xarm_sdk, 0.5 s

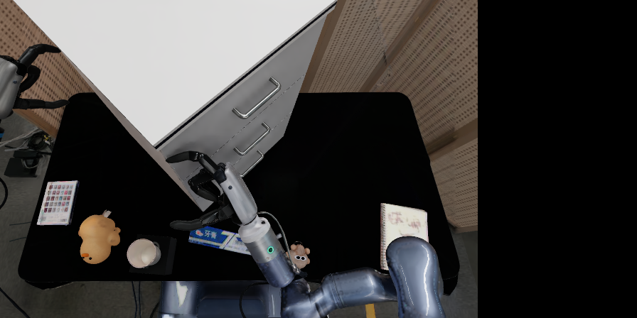R 321 64 484, -26 87 42, 89 4 46, 93, tips -12 80 135, -17 157 142, -21 85 84, -35 80 71, -51 87 61. L 569 330 458, 56 -55 -61, 65 -15 74, 90, tips -18 82 134, -12 158 137, 6 84 83, 22 84 71, 39 90 64. Camera 218 -34 886, 38 -1 -93, 0 -100 1
right.set_servo_cartesian([321.0, 63.8, 484.0, 47.6, -51.6, -127.9])
right.set_gripper_position(823)
right.move_thumb(-11.8, 79.8, 134.7)
right.move_index(-17.2, 156.8, 142.1)
right.move_middle(-20.6, 84.9, 83.8)
right.move_ring(-34.8, 80.3, 71.4)
right.move_little(-51.0, 87.5, 60.7)
left.set_servo_cartesian([569.4, 329.9, 457.6, 129.5, 16.1, 58.4])
left.set_gripper_position(809)
left.move_thumb(-17.7, 82.3, 133.6)
left.move_index(-12.3, 158.0, 136.8)
left.move_middle(6.2, 84.1, 83.3)
left.move_ring(22.4, 84.0, 70.8)
left.move_little(39.4, 90.0, 63.7)

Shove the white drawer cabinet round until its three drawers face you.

right.set_servo_cartesian([319.3, 80.4, 480.6, 48.1, -53.0, -127.8])
right.set_gripper_position(842)
right.move_thumb(-11.7, 80.0, 134.5)
right.move_index(-17.0, 157.6, 141.9)
left.set_servo_cartesian([575.8, 326.2, 458.0, 130.3, 16.2, 58.4])
left.set_gripper_position(850)
left.move_thumb(-17.7, 82.6, 133.4)
left.move_index(-12.4, 158.1, 136.8)
